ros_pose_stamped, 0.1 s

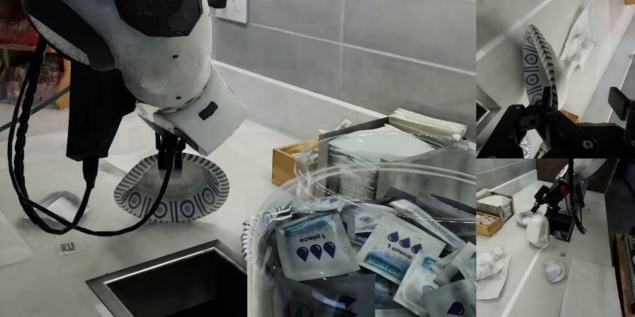R 552 135 140, 35 71 -61, 29 54 79, 73. Camera 228 -569 406, 48 80 -36, 86 -52 0
pose: {position: {x: 0.5519, y: 0.1350, z: 0.1395}, orientation: {x: 0.212, y: 0.873, z: 0.429, w: 0.094}}
gripper: {position: 0.0733}

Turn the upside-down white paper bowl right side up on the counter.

pose: {position: {x: 0.5633, y: 0.1461, z: 0.1405}, orientation: {x: 0.230, y: 0.918, z: 0.314, w: 0.076}}
gripper: {position: 0.0669}
